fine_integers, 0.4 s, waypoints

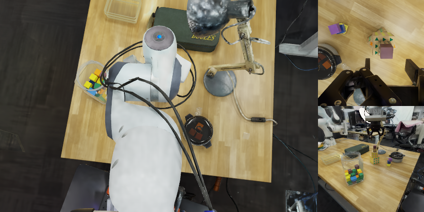R 571 79 229, 1 -2 -100, 78 63 -1, 60. Camera 311 3 1109, 19 6 -98, 31 -95 0
57133,7919,22900,13473,28243,-204,5971

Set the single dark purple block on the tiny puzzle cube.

55972,7915,24842,13349,28501,23,6006
